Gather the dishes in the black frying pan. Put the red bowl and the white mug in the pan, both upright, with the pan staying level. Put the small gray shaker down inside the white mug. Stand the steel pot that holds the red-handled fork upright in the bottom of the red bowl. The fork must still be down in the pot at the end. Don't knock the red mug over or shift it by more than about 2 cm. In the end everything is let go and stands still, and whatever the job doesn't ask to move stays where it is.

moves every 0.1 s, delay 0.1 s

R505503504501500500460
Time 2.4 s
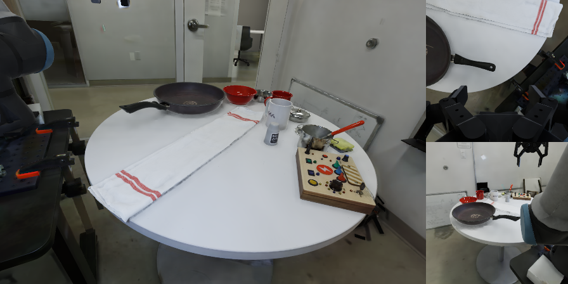C531 R438502407498600499461498408085

R509506507501499500460
R521515517503498499460
R530522525504497499468
R543531536507497498484
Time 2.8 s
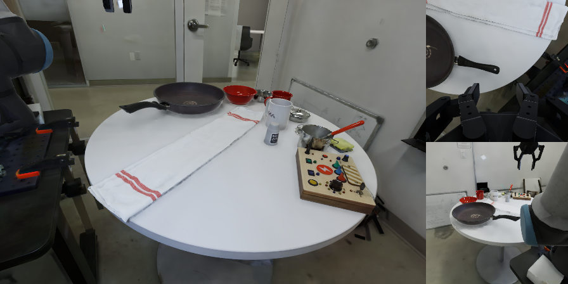C531 R445506412500600502463501407043

R548536541508496498493
R552538544508495498500
R551539544508495499500
R551538544508495499500
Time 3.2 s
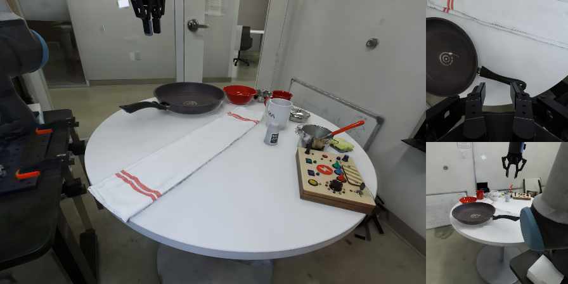C531 R463518426502599511468511406036

R551538544508496498500
R552538544508496498500
R552538544508496498500
R552538544508495498500
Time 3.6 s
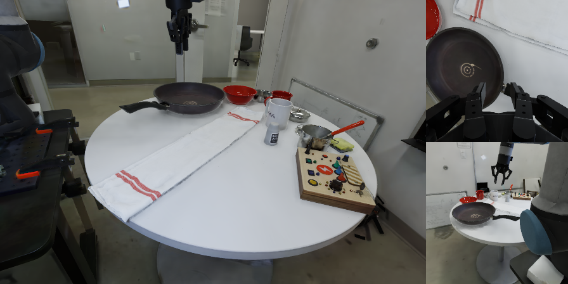C531 R484533444504597522474523406036

R551538544508495498500
R552538544508495498500
R552538544508495498500
R552538544508495498500
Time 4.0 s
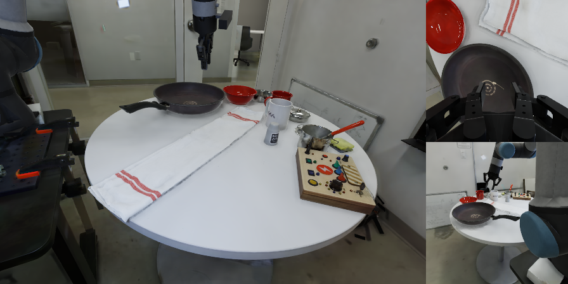C531 R501545457506595531480532407036

R551539544508495498500
R545534539507496499500
R540531535506496499500
R527521524504498500500
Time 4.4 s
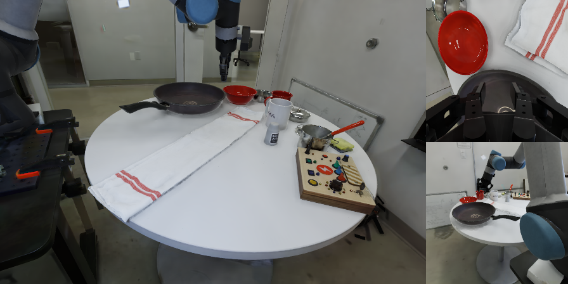C531 R519556471506592540485540410036

R518516517503498499500
R506508508
R502505505
R498502502
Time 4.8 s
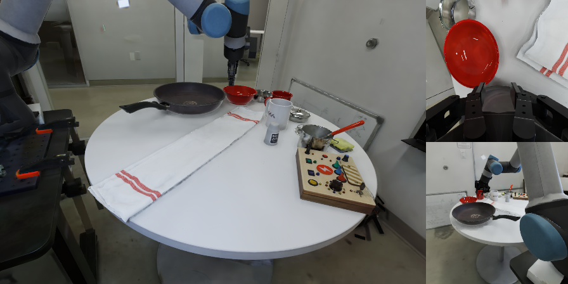C531 R524560475507590542487543410036

R498502501
R498502501
R498502501
R498502501
R499502500
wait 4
R503504501
R507508502
R518517505
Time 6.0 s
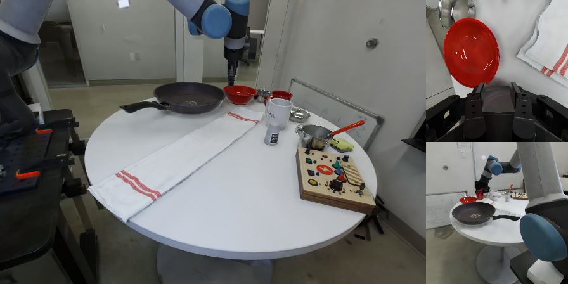C531 R524562476506591542487542410036

R526524507
R527530511
R522531512
R514530513
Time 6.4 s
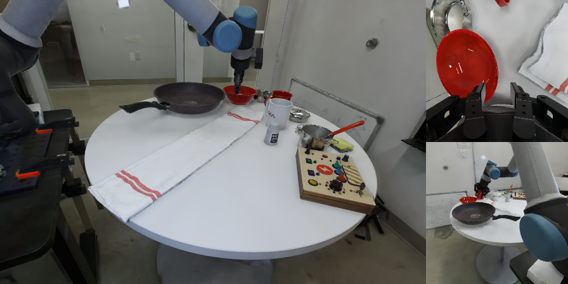C531 R532572479506591542487543410036

R509528513
R504519510
R503512507
R503503503
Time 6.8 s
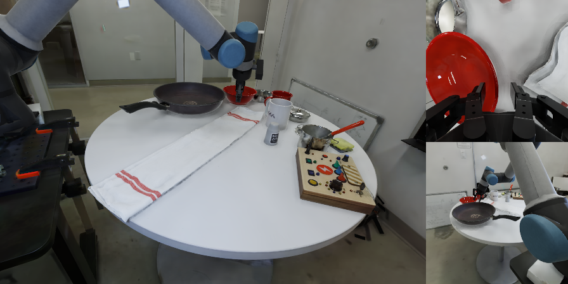C531 R534580483506590542487543410036

R503501502
R502498500
R502499500
R502499500
R502499500
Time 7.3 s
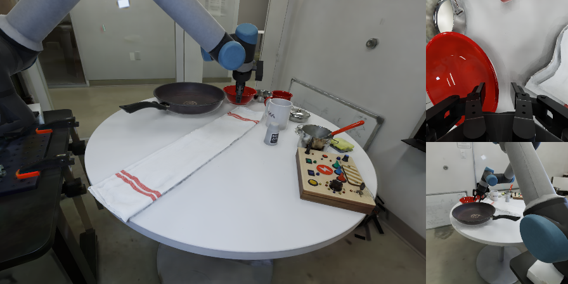C531 R534581483506590542487543410036

R501499500500500500464
R500500500500500500464
R500500500500500500465
R500500500500500500481
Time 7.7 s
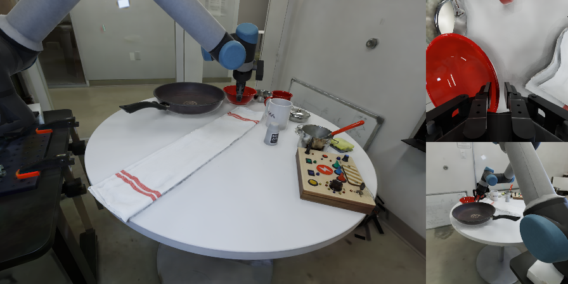C531 R534580483506590542487543410005

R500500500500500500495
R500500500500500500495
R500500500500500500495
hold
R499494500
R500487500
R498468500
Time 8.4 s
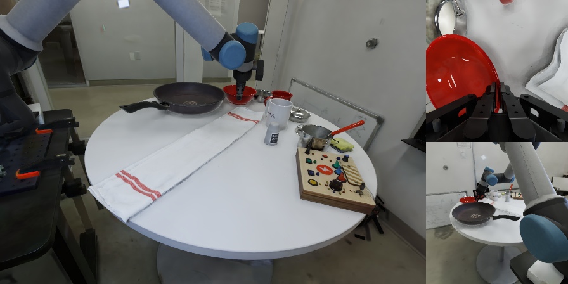C531 R534579483506591542487542410005

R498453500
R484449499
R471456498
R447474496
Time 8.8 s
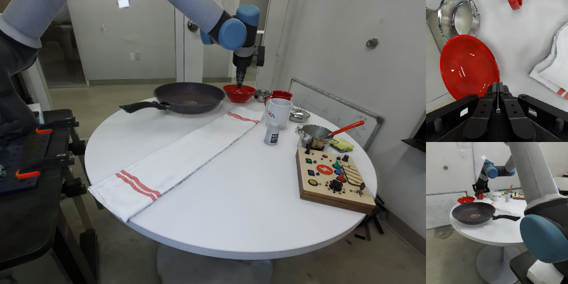C531 R529565483506591542487542410002

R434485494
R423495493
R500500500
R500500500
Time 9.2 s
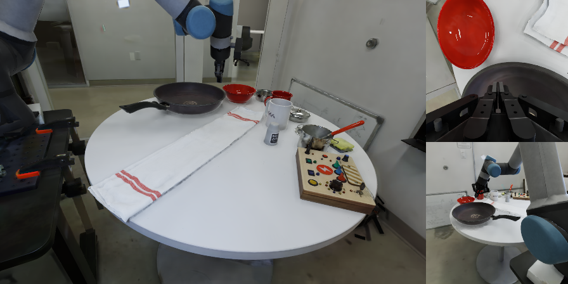C531 R508562481505591542487542410002

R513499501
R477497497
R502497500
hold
